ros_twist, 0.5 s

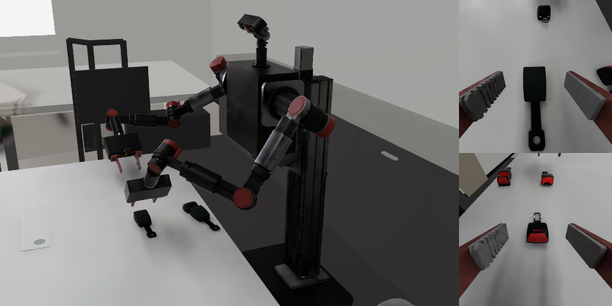R 504 -267 90, -7 81 -58, 100 8 0, 70. L 526 75 96, 2 -71 -71, -100 -3 0, 70. Base. Camera 832 1664 855, -35 -87 -34, -93 37 0

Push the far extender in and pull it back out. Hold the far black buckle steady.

finished: true
